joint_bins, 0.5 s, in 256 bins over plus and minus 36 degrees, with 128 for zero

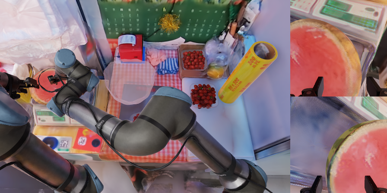R joints -33 -149 -51 -44 92 -153, 617 410 57, 18 38 -91, -52 82 24, 68. L joints -44 -114 -109 -44 68 209, 564 557 59, 28 -21 -94, -24 93 -28, 68. Camera 76 -8 979, 44 -1 -90, 0 -100 1

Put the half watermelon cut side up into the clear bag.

128 118 137 130 130 127 198 124 120 126 141 129 124 198
